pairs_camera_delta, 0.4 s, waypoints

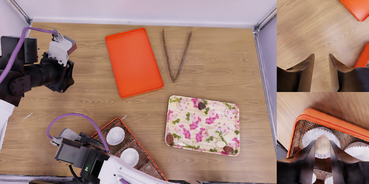R -169 218 670, -37 6 93, 50 -83 25, 27. L -237 -45 593, 29 -23 93, 86 49 -14, 29. Camera 752, 0 -29 -96

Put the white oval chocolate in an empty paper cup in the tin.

R: position x=+2 y=+3 z=+6 rotation rx=-0.2 ry=+0.7 rz=+0.4 grip=+15 | L: position x=+0 y=+0 z=+0 rotation rx=-0.1 ry=-0.2 rz=-0.1 grip=-1
